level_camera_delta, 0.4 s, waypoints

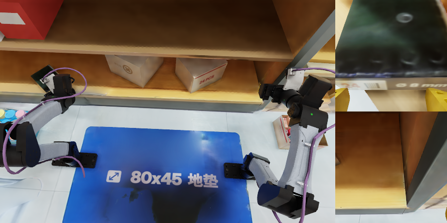R 439 602 438, 5 53 85, 100 -2 -5, 93. L -524 777 529, -64 51 57, 67 2 74, 63. Camera 914, 2 88 47, 100 -2 0

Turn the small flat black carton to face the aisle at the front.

L517491493501510499498
